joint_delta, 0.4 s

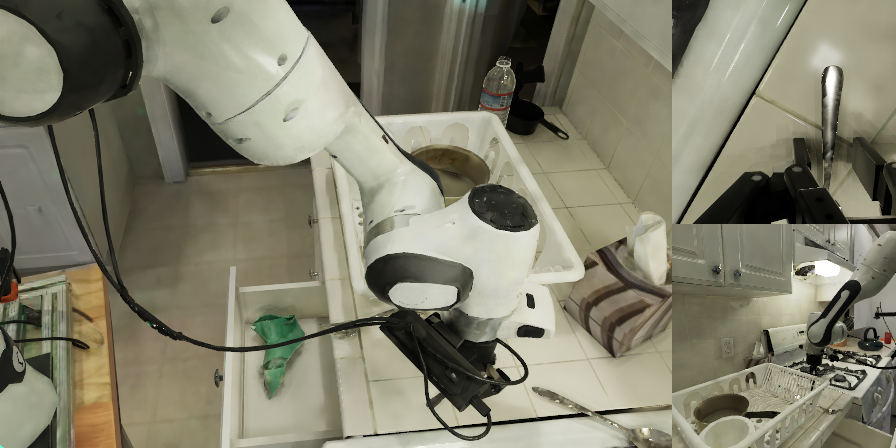R joints -11 34 -5 -112 8 148 -38, 599 -166 13, 3 2 -100, -30 95 1, 30. Camera 298 -494 706, 25 69 -68, 94 -34 0

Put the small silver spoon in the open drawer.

R500500500500500501501488
